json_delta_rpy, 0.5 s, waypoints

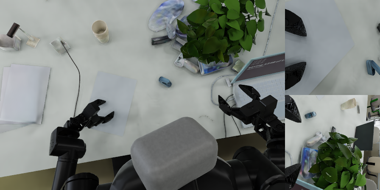R 272 -328 237, 79 24 -57, 28 -96 -1, 92. L 318 192 9, 34 -58 -74, -87 -50 -1, 61. Camera 156 48 1130, 17 -3 -98, -18 -98 0

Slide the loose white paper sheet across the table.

{"left": {"position": {"x": -21.4, "y": 2.4, "z": -2.7}, "rotation": {"roll": 0.0, "pitch": 0.1, "yaw": 1.3}, "grip": 0.65}}
